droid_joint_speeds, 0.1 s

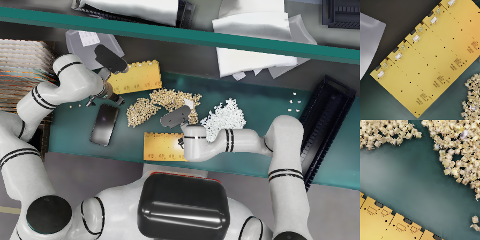R joints 62 112 -146 -98 -126 -89 240, 185 -31 13, 1 1 -100, 59 -81 0, 8. L joints -39 -81 108 101 113 105 -200, 292 244 110, 0 0 -100, -50 -87 0, 4. Camera 200 9 893, 5 0 -100, 12 -99 0

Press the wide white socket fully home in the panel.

[0.00, 0.00, 0.00, -0.01, 0.00, 0.00, 0.00, 0.67, 0.00, 0.00, 0.00, 0.00, 0.00, 0.00, 0.00, 1.00]
